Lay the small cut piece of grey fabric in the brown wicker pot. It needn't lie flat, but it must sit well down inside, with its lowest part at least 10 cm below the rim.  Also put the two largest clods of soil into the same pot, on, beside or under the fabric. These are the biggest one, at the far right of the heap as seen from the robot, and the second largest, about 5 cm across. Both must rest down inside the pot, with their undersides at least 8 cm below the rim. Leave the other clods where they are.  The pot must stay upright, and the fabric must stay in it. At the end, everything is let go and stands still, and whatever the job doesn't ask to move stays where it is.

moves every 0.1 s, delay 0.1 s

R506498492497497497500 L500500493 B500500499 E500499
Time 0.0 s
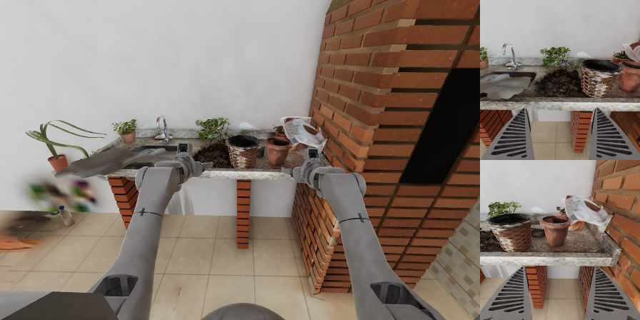C528 R566612441502541591600498498119e553592284 L453606444503540592600499497119e438592286 E500527

R512496483493494495500 L500500487
R521492474490491492500 L500503478
R525489469488489489500 L500503472
R531487466486489488500 L501504469
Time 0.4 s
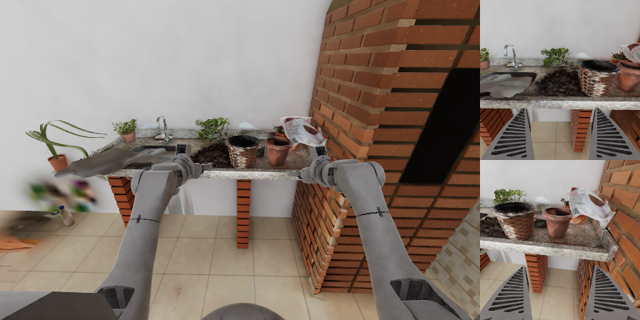C528 R572611433497551586599491508119e564592285 L453605438503539592600499497119e438594281 E500527

R533487466488487488500 L501505468
R524488481492493491500 L501505479
R526492478490495490500e590447506 L500505479
R532490468486492487500e598423506 L500502473
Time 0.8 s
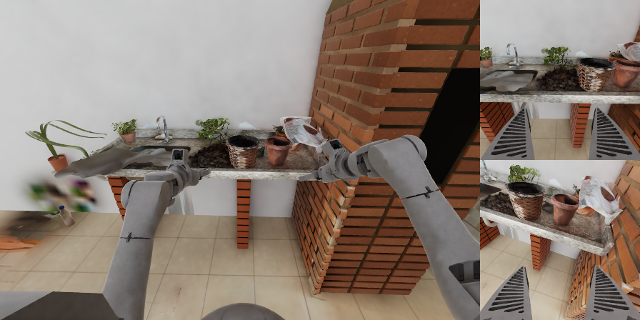C528 R578608422491563577595482525119e590584288 L453605428503539592600499497119e438597272 E500527

R549485456482489484500e599407503 L500504468
R564481448480488481500e590397499 L500504467
R575474451482489481500e569401494 L501504467
R567467461486491484500e543420493 L501504467
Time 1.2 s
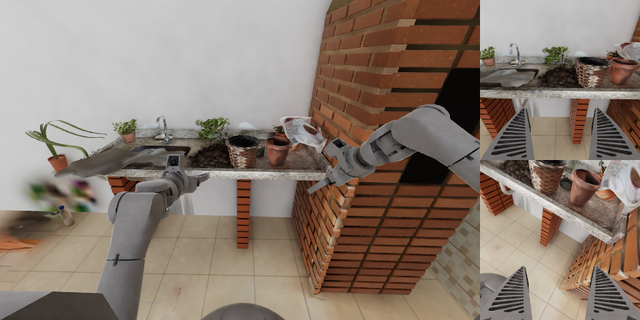C528 R586610406490581558585476547119e615560289 L453604417503539592600499497119e438600263 E500527

R551465471489490486500 L500505467
R538467473490489488500 L499505467
R534468473489488488500 L499505467
R531470473489488489500 L499505467
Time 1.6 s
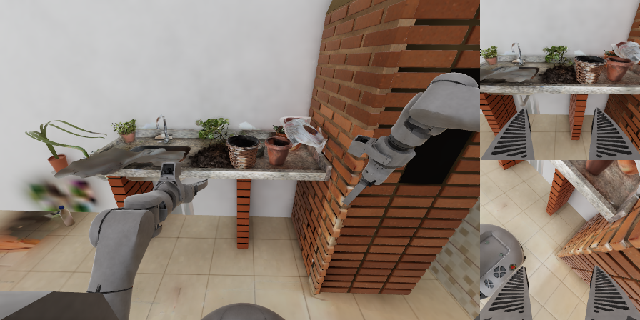C528 R605605388500593537570473566119e627537286 L453605404503539592600499497119e438601251 E500527

R529472472489488489500 L500504467
R529474471489488489500 L500504467
R526479473489488490500 L499504469
R527472480491489491500 L499503472
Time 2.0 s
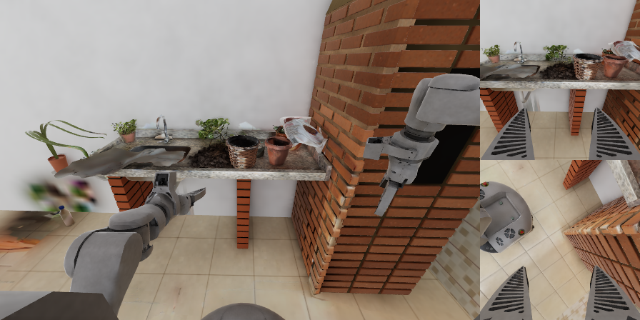C528 R617602373510598517554480582119e629527283 L453605392504539592600498497119e438601239 E500527

R522469489495491492500e501451493 L499502479
R518470492497492493500e500458494 L499502485
R510472505501496496500 L499501492
R501482509 L499500497
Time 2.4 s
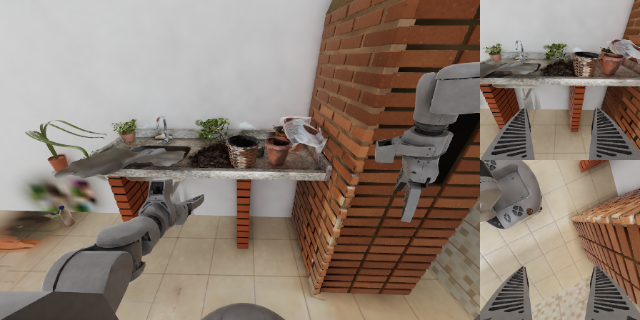C528 R624596365518598509543484589119e630513281 L453606384504540592600498497119e438600231 E500527

R499495503
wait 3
B504501501
B509503501
B514505502
B517507502
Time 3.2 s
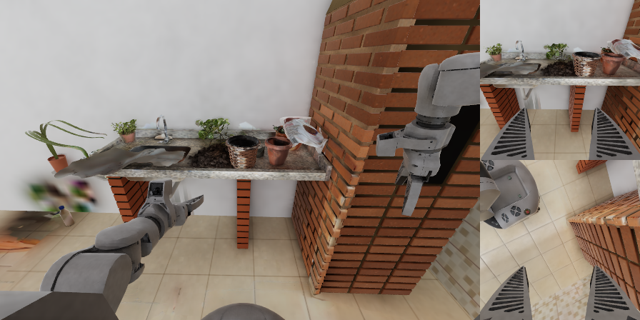C528 R624594367518598510543483589119e629511281 L453606384503540592600499497119e438600230 E500527

B520508502
B520508502
B521508503
B521508503
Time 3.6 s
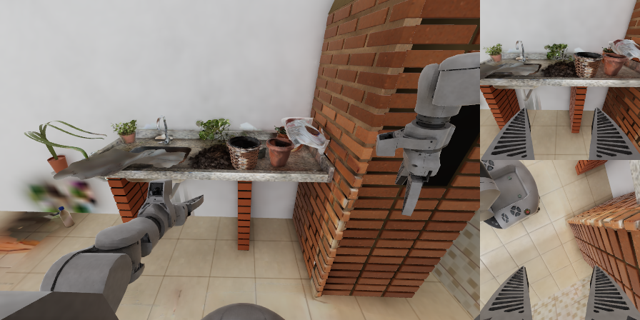C528 R624593367518598510543483589119e629511281 L453606384503540592600499497119e438600230 E500527

B521508503
B521508503
B521508503
B521508503
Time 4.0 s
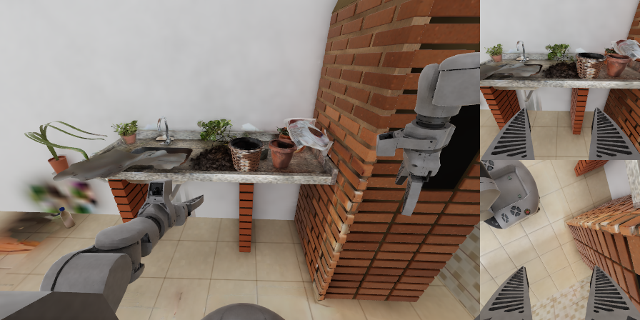C528 R624593367518598510543483589119e629511281 L453606384503540592600499497119e438600230 E500527

B521508503
B520509503
B520509503
B520509503
